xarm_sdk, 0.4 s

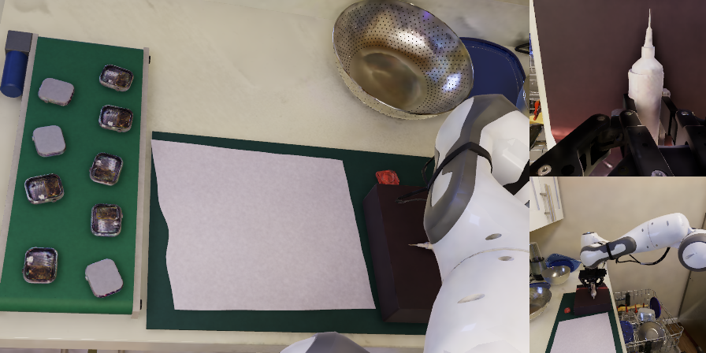R 486 -569 85, 0 -1 -100, 100 -10 0, 27. Camera 145 -9 859, 49 -30 -82, -16 -96 25
arm.set_servo_cartesian([486.0, -569.1, 85.0, 179.8, 0.5, 84.5])
arm.set_gripper_position(258)

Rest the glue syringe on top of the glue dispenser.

arm.set_servo_cartesian([490.4, -569.4, 78.0, 179.9, 0.0, 85.2])
arm.set_gripper_position(0)
